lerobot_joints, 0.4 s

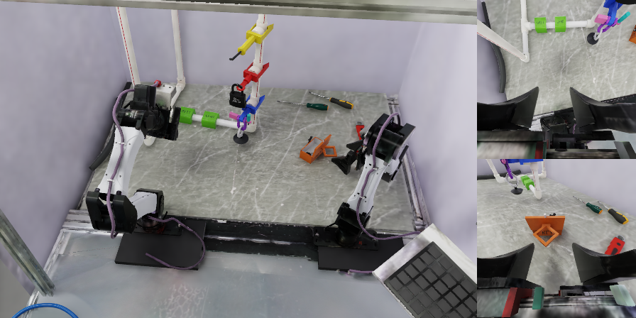R joints -32 103 27 38 -82 -39, 322 -310 68, 62 78 -7, 79 -62 4, 87. L joints -3 43 58 -58 6 6, 202 277 241, 74 -15 -65, -21 -98 -1, 69. Camera -740 -45 1165, 67 7 -74, 9 -100 -1
{"right_j1.pos": -31.8, "right_j2.pos": 102.6, "right_j3.pos": 27.2, "right_j4.pos": 37.7, "right_j5.pos": -82.1, "right_j6.pos": -39.4, "right_grip.pos": 100, "left_j1.pos": -3.0, "left_j2.pos": 42.5, "left_j3.pos": 58.4, "left_j4.pos": -57.7, "left_j5.pos": 6.1, "left_j6.pos": 6.3, "left_grip.pos": 80}

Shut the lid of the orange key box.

{"right_j1.pos": -32.2, "right_j2.pos": 103.3, "right_j3.pos": 25.3, "right_j4.pos": 37.0, "right_j5.pos": -84.5, "right_j6.pos": -40.3, "right_grip.pos": 100, "left_j1.pos": -1.7, "left_j2.pos": 44.1, "left_j3.pos": 58.3, "left_j4.pos": -59.3, "left_j5.pos": 7.9, "left_j6.pos": 7.8, "left_grip.pos": 80}
